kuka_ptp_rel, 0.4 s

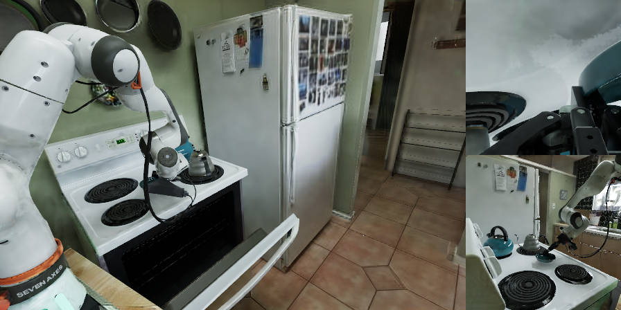R joints -20 34 34 -125 115 156 -138, 567 208 49, 45 64 -62, -59 73 34, 7. Camera -77 -600 545, 78 51 -37, 52 -85 -8

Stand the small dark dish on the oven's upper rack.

PTP_REL {A1 0.19, A2 -0.19, A3 -0.21, A4 -0.03, A5 -0.03, A6 -0.10, A7 0.20}
GRIP(0.0)
